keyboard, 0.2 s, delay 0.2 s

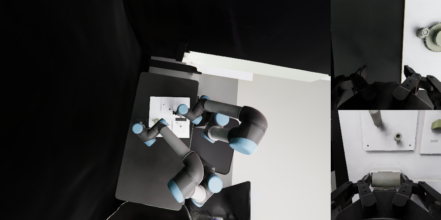R 138 1261 150, 3 100 0, -100 3 4, 64. L -198 1263 15, 0 100 0, 100 0 -5, 85. Camera 1293, 0 99 15, 100 0 0

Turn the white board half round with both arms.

R> x40 L> d3 f5
